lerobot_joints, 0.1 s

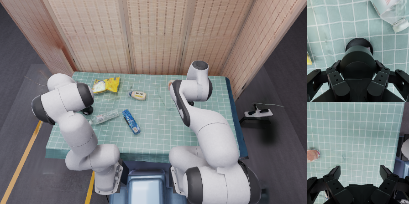R joints -1 -42 1 -153 1 113 44, 335 -249 312, 3 0 -100, -100 -1 -3, 85. L joints 8 14 20 -139 -11 153 93, 438 491 78, 3 0 -100, -98 18 -3, 70. Camera -196 -50 1195, 51 1 -86, 1 -100 0
{"right_j1.pos": -0.9, "right_j2.pos": -41.5, "right_j3.pos": 0.8, "right_j4.pos": -153.3, "right_j5.pos": 0.7, "right_j6.pos": 113.3, "right_j7.pos": 44.0, "right_grip.pos": 100, "left_j1.pos": 8.2, "left_j2.pos": 13.8, "left_j3.pos": 19.7, "left_j4.pos": -138.6, "left_j5.pos": -11.1, "left_j6.pos": 152.6, "left_j7.pos": 92.6, "left_grip.pos": 82}

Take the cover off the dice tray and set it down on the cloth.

{"right_j1.pos": -0.9, "right_j2.pos": -41.5, "right_j3.pos": 0.8, "right_j4.pos": -153.3, "right_j5.pos": 0.7, "right_j6.pos": 113.3, "right_j7.pos": 44.0, "right_grip.pos": 100, "left_j1.pos": 12.5, "left_j2.pos": 15.2, "left_j3.pos": 22.4, "left_j4.pos": -132.1, "left_j5.pos": -10.2, "left_j6.pos": 145.6, "left_j7.pos": 97.8, "left_grip.pos": 35}
